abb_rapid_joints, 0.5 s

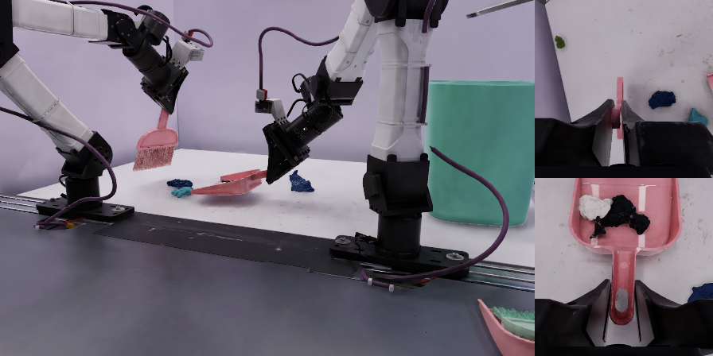R joints 39 90 46 -10 -39 -40, 215 -16 64, -3 78 -63, 100 4 0, 25. L joints -15 49 45 -31 -12 19, 272 275 196, 82 -2 -57, -28 -88 -38, 8. Camera -676 -364 280, 90 37 -23, 38 -93 0
T_ROB_R: MoveAbsJ [38.6,90.3,46.3,-9.7,-38.6,-40.0], vmax, fine, tool0;
T_ROB_R: g_MoveTo 24.7;
T_ROB_L: MoveAbsJ [-15.5,49.3,44.8,-31.0,-11.8,19.0], vmax, fine, tool0;
T_ROB_L: g_MoveTo 8.0;

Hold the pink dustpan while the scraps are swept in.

T_ROB_R: MoveAbsJ [38.6,91.9,44.8,-6.2,-39.1,-40.6], vmax, fine, tool0;
T_ROB_R: g_MoveTo 0.0;
T_ROB_L: MoveAbsJ [-16.5,48.9,43.8,-30.2,-13.3,17.6], vmax, fine, tool0;
T_ROB_L: g_MoveTo 0.0;
